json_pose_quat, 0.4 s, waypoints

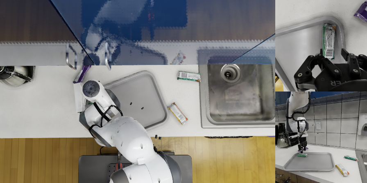R 501 170 59, 1 3 -100, 99 13 1, 61. Camera 360 -14 1414, 12 -1 -99, 0 -100 1
{"arm": {"position": [0.501, 0.170, 0.059], "rotation": [0.006, -0.660, -0.751, -0.013], "gripper": 0.061}}

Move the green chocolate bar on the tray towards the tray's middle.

{"arm": {"position": [0.493, 0.164, 0.060], "rotation": [0.001, -0.661, -0.751, -0.001]}}
